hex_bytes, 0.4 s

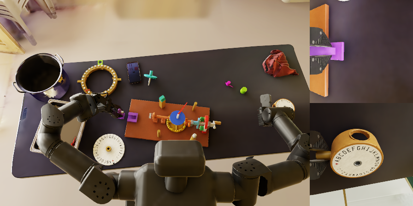R 725 1308 437, 71 69 14, 70 -70 -11, 18. L -231 1304 479, 49 87 -7, 13 0 99, 16. Camera 1351, -2 92 39, 100 2 0

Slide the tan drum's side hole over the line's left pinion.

AAE7D93E77AFB3762CFFF800800800800800800FFF
